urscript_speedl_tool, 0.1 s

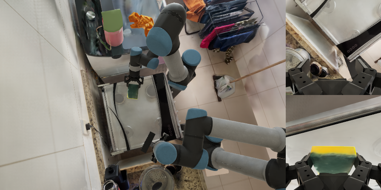R -67 1317 324, -9 78 -62, 99 4 -9, 72. L 81 960 -79, 0 100 0, 47 0 88, 85. Camera 1273, 0 98 19, 100 0 0

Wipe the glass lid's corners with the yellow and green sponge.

speedl(in_tool([0.010, 0.057, -0.009, -0.11, 0.01, -0.14]), a=5) # right
rq_move(158) # right
speedl(in_tool([0.000, 0.000, 0.000, 0.00, 0.00, 0.00]), a=5) # left
rq_move(0) # left
